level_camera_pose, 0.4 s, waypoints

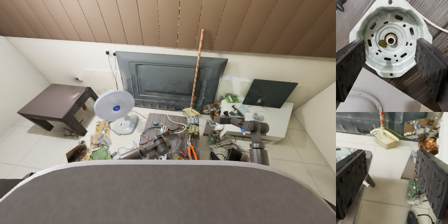R 416 738 538, -2 70 71, 100 1 2, 43. L -57 929 288, 1 100 0, 86 -1 51, 47. Base. Camera 998, 0 78 62, 100 0 0
R604684385498570571600501502043 L486732322501600500586499551047 B500500500

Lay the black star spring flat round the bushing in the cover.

R604685385498570571600501502042 L469734321502600499554500584047
